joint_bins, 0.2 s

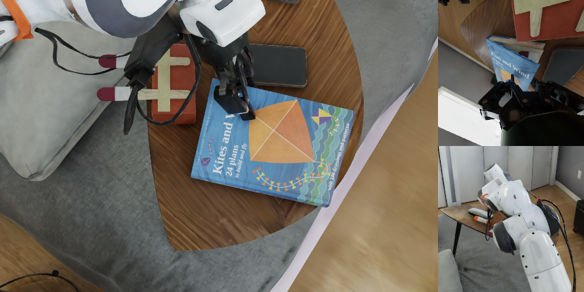R joints -18 41 -24 -67 -17 104 57, 535 -518 50, -32 -42 -85, 94 -6 -33, 45. Camera 299 -480 629, 27 0 -96, 10 -99 3

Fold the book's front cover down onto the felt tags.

128 129 128 127 128 130 129 131
